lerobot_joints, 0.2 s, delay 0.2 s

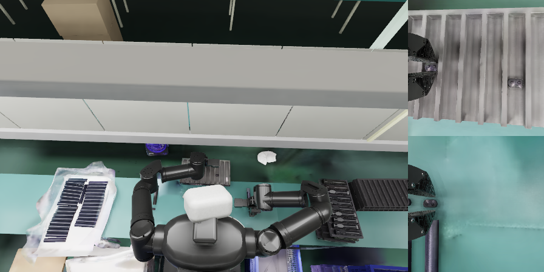R joints 85 -117 -40 -133 -37 54 12, 230 -291 17, 0 0 -100, 100 0 0, 20. L joints 113 162 90 -89 -1 73 -57, 472 50 63, 10 0 -100, -99 1 -10, 12. Camera -83 7 1436, 52 1 -85, 3 -100 1
{"right_j1.pos": 85.2, "right_j2.pos": -116.9, "right_j3.pos": -40.5, "right_j4.pos": -133.2, "right_j5.pos": -37.4, "right_j6.pos": 54.5, "right_j7.pos": 11.8, "right_grip.pos": 21, "left_j1.pos": 113.1, "left_j2.pos": 162.3, "left_j3.pos": 89.9, "left_j4.pos": -88.9, "left_j5.pos": -0.5, "left_j6.pos": 72.7, "left_j7.pos": -56.9, "left_grip.pos": 13}

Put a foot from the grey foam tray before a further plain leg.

{"right_j1.pos": 83.5, "right_j2.pos": -115.6, "right_j3.pos": -40.1, "right_j4.pos": -135.2, "right_j5.pos": -37.3, "right_j6.pos": 55.7, "right_j7.pos": 12.7, "right_grip.pos": 29, "left_j1.pos": 111.7, "left_j2.pos": 162.2, "left_j3.pos": 89.4, "left_j4.pos": -90.2, "left_j5.pos": -0.6, "left_j6.pos": 73.6, "left_j7.pos": -58.0, "left_grip.pos": 0}
